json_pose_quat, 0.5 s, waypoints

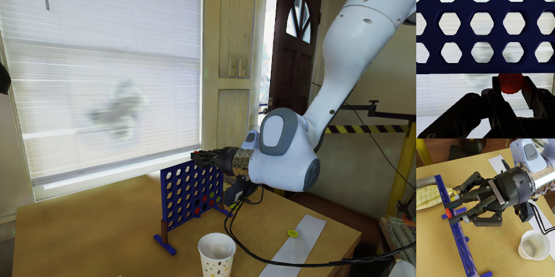R 674 78 262, 94 -31 -12, 31 95 0, 31. Camera 363 636 479, 43 -87 -25, -89 -45 1
{"arm": {"position": [0.674, 0.078, 0.262], "rotation": [0.654, 0.116, 0.740, -0.105], "gripper": 0.031}}

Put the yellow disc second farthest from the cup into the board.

{"arm": {"position": [0.672, 0.079, 0.269], "rotation": [0.654, 0.118, 0.740, -0.104], "gripper": 0.046}}
